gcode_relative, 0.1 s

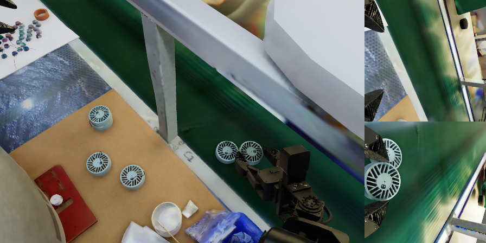R 519 -126 39, 41 74 -53, 87 -50 -3, 63. L 260 566 205, 71 -37 -61, -47 -88 -1, 92. Camera 175 -224 708, 35 38 -86, 74 -67 0

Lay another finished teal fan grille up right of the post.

T1 G91 G1 X0.2 Y-0.3 Z0.2 A0.0 B0.0 C-0.1 S22.7
